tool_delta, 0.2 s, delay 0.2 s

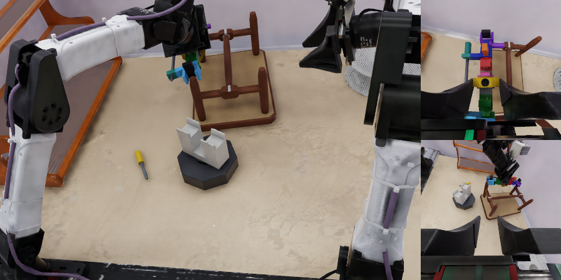R 114 449 623, -92 20 33, 28 -25 93, 42. L -133 535 826, 4 54 84, 100 -8 1, 60. Camera 701, -12 73 68, 99 16 0

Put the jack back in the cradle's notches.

R500500500500500500501 L536506474498500501484
